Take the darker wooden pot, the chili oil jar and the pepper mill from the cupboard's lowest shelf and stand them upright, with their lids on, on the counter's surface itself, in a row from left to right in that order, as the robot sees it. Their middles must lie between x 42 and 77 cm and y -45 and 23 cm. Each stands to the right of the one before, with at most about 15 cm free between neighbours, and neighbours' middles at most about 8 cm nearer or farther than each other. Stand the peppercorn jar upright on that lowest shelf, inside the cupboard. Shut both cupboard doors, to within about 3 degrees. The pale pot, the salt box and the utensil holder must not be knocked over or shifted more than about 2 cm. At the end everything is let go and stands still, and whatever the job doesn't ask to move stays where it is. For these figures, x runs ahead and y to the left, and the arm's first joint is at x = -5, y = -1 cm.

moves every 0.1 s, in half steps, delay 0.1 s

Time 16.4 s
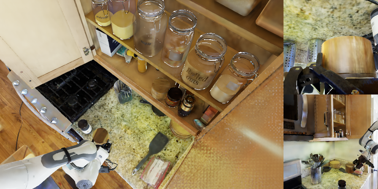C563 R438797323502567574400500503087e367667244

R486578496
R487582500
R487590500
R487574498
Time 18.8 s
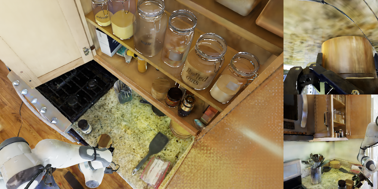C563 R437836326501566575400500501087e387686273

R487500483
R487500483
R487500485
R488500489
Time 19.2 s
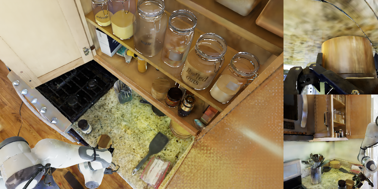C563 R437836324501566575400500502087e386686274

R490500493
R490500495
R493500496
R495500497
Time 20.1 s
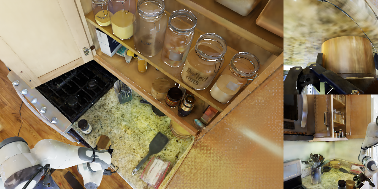C563 R436836323501566575400499502087e386686273

hold
hold
hold
R504496505
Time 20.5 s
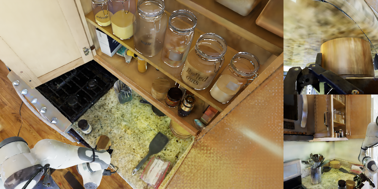C563 R435837323501567574400499502089e386686273

R506496505
R506496505
R506496505
R506496505
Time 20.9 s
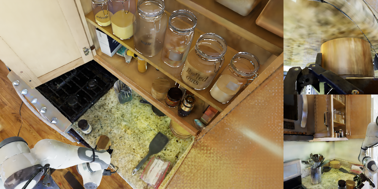C563 R435837323501567574400500502089e386686273

R506496505
R504500501
R504504499
R504506491
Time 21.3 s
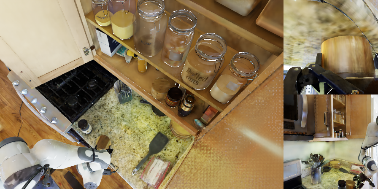C563 R435836323501567575400500501089e385685273

R503506482
R503496460e495496497
R502486437e492486486
R499446425
R494406429
R467382466505492503500
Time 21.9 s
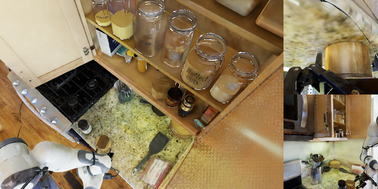C563 R437833314501569573400502500089e384682269

R439374499506486505500
R415404531504482505500
R404436551502480506500
R404466555500478506500
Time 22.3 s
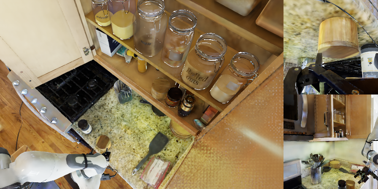C563 R430818317495566575401503490089e376674259

R409484554498478507500
R422494548496480507500
R435496540496484507500
R447494532495488506500
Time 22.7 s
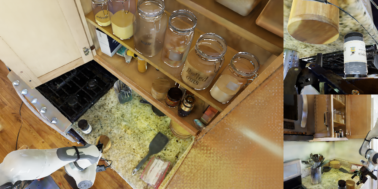C563 R418816325485566573403503478089e372671258

R461494524497492505500
R470494519497494505500
R475494516498496507500
R479496514498498507500
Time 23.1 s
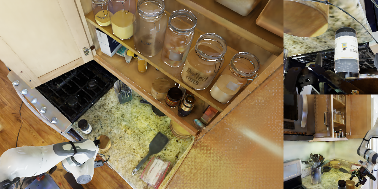C563 R413815329481566572404503472089e370671258

R479496514497498505500
R479498514497498505500
R482498516497498505500
R482498516495498506500
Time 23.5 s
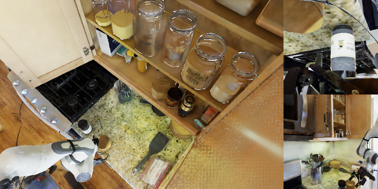C563 R410815331479566572405503469089e369671258

R487498512495500506500
R492498509495500506500
R495498506497502505500
R499500502497504505500
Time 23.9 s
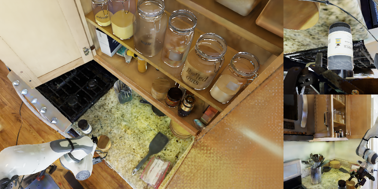C563 R409814332477566571405503468089e369671258

R499500502497504505500
R499500502497504505500
R499500502497502505500
hold
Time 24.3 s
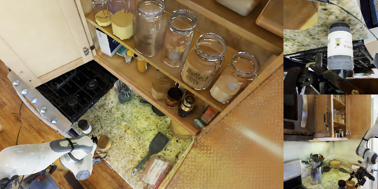C563 R408814332477567571405501469089e369671258

hold
hold
hold
hold
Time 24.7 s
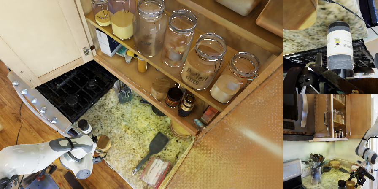C563 R408814332477567571405500469089e369671258

hold
hold
hold
hold
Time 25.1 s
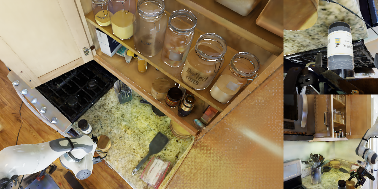C563 R408814332477567571405500469089e369671258

hold
R495510518
R489516534
R482526559
R477538580
R481540570
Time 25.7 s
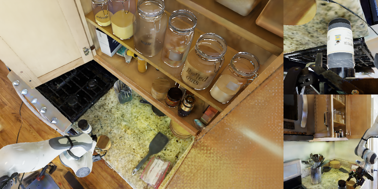C563 R406814338476566571405500468089e368672261

R484542567
R487538564
R492530557
R493524548
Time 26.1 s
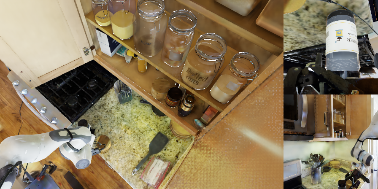C563 R403817347475566571406500467089e368674267

R495520539
R496518530
R498518523
R499518519
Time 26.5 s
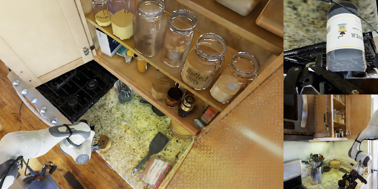C563 R402818351475566571406500467089e367676269

R500518515
R501518510
R500518508
R500518506
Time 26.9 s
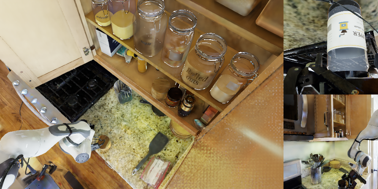C563 R402818352476566571405500468089e367676270

R500516506498504501460
R501512504500502500460
R503506503500500500460
R504500501502500499460
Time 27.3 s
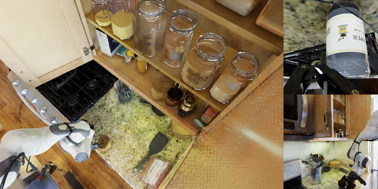C563 R401820353476567570405499469066e367677272

R504496499502500499460
R501498496502500499460
R501498496502500499460
R501498496502500499460
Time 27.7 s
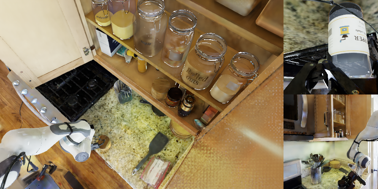C563 R402820354477567571405499469059e367677272

R501498496
R499498496
R499498496
R497498497
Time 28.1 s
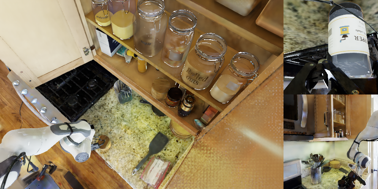C563 R402820353477567571405500470059e368677272

R495490497
R495482497
R495466497
R495448497
R495428497
R494414495
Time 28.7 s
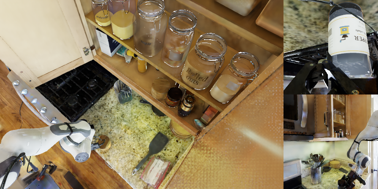C563 R403818354477567571405501469059e367676270

R494426493
R491442492
R491462490
R491476492
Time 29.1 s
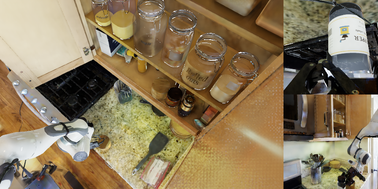C563 R403811354478566572405502469059e366673265

R492482494
R494482495
R495482497
R497484497
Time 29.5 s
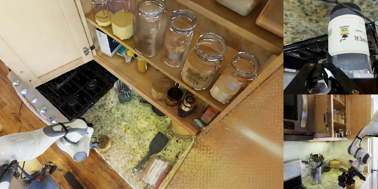C563 R402810353477566571405501469059e365672264

R498490499
R498496499
hold
R498504501
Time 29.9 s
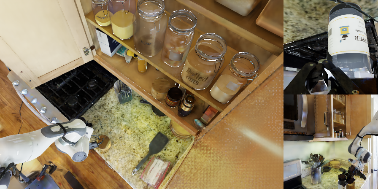C563 R402808353477566571405500469059e365671262

R499504502
R501504502
R501504502
R502504501
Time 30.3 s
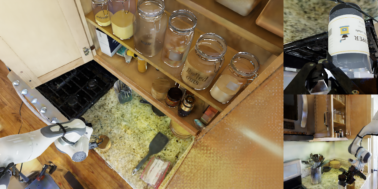C563 R402808353477566571405500469059e364671262

R502504501
R502504501
R502504501
R512478497499504498490
R518454491498510499490
R532410482500518500490
R537370477502524499490
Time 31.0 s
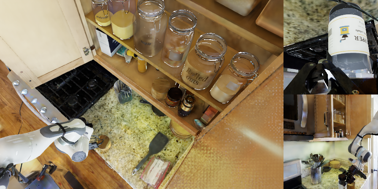C563 R405806352480568570404500473059e363670258

R539342470504528501490
R537328462506530500490
R533326457507530502490
R532330453507530502490
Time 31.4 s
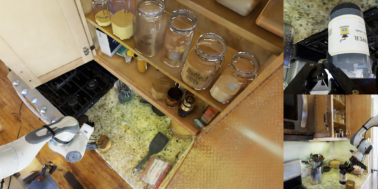C563 R414784349492568572401501488059e359665242

R532336451505530503490
R534340451505530503490
R534342453504532501490
R534344453504532499490
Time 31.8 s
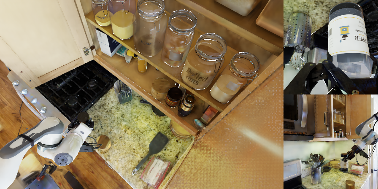C563 R421761344503567574400500504059e352664223

R536348452502532499490
R536352452502530499490
R538356453500530500490
R537358456499530502490
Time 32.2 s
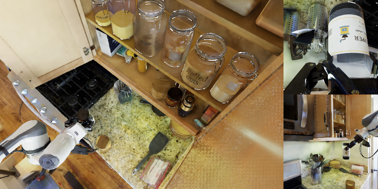C563 R428738338516566573402501521059e341666212

R540356459499530502490
R543354462497528503490
R547356468497528503490
R550358471495530504490
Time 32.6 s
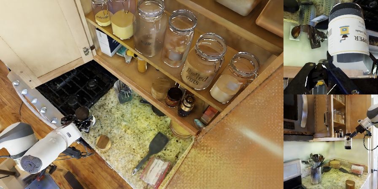C563 R435715332528564571407501536059e329669210

R563366488495530506490e484494551
R575374501493532506490e509484566
R596394528493530506490
R616412554493528506490
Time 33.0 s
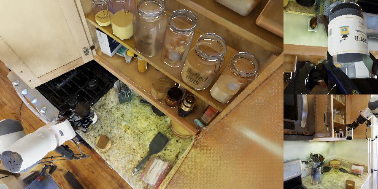C563 R443693329540564566414501551059e327668215

R619446573493524506490
R618472582494518508490
R612488584494514508490
R588496566493510506490
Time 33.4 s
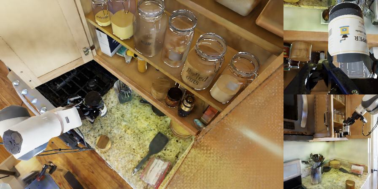C563 R457685337547564560421500561059e334665225

R584496565495510506490
R584496567497510505490
R588494572497510503490
R577496563497508503490
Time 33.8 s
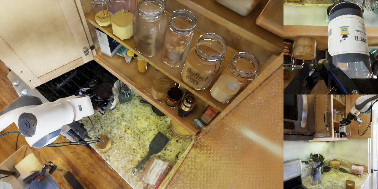C563 R466684345550565557424501565059e345664233

R582498566499508502490
R589498568499508504490
R596496572499510504490
R582500561499508504490
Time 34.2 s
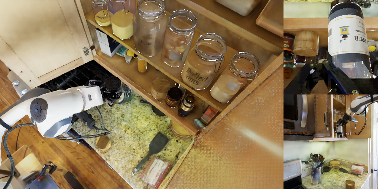C563 R475682352553565554427501569059e354664239

R585504563499506504490
R586506565497506505490
R592506571498508507490
R578508559498506507490
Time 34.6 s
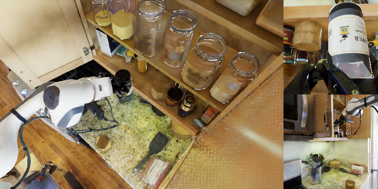C563 R485682360556565552430502572059e365667246

R579514564498502507490
R580520568498502507490
R584524575498500507490
R572524562498500507490
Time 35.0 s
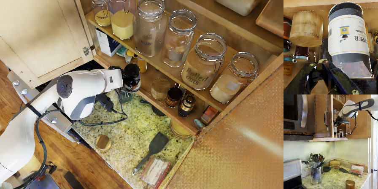C563 R494682368556565551432502573059e376672253

R571526558500500506490
R569526551498500507490
R563522544498500507490
R555526538497500505490
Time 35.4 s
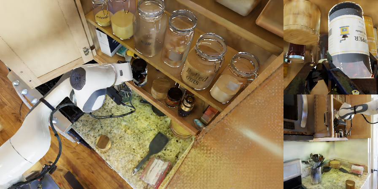C563 R501684376555565552431501573059e385678259

R551530531
R539528520
R533532513497502505490
R527532507497502505490
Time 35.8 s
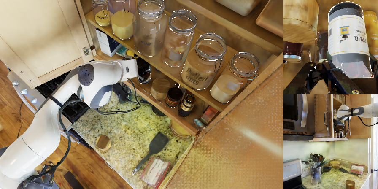C563 R505686380555565552431501572059e390683264

R523530502497502505490
R521532500495502506490
R518534499497502505490
R518534497
